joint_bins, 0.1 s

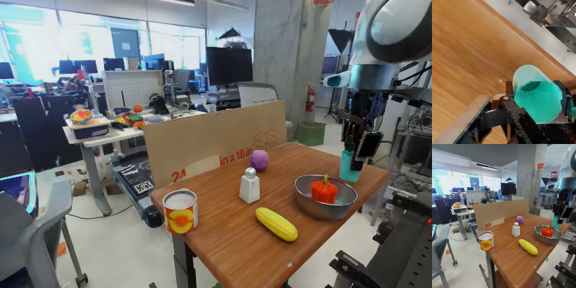R joints -21 15 7 -143 -3 157 -53, 456 -102 76, -2 2 -100, -67 74 3, 48. Camera 266 426 293, 77 -54 -34, -57 -82 -1

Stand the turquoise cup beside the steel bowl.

128 130 127 128 128 130 128 24
